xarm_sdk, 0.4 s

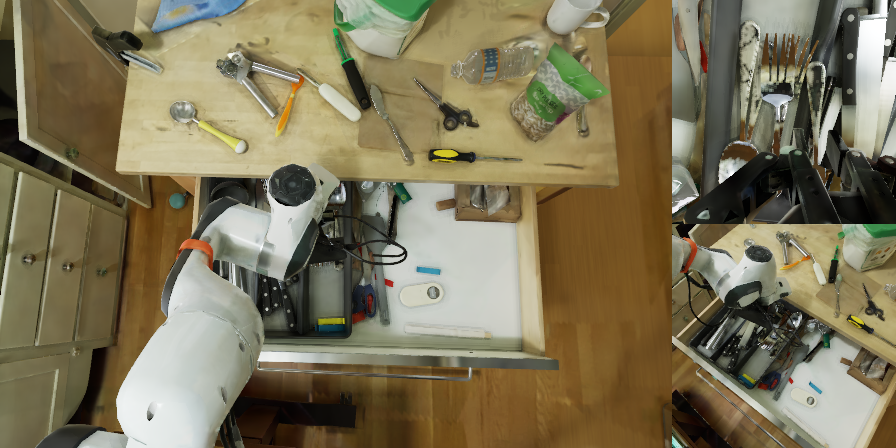R 593 -121 139, 1 2 -100, -23 97 1, 25. Camera 412 -212 1127, 19 2 -98, 10 -100 0
arm.set_servo_cartesian([592.6, -120.6, 138.7, 179.2, 0.9, -166.8])
arm.set_gripper_position(242)

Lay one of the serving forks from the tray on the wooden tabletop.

arm.set_servo_cartesian([618.2, -142.6, 89.1, 180.2, 0.0, -166.4])
arm.set_gripper_position(248)
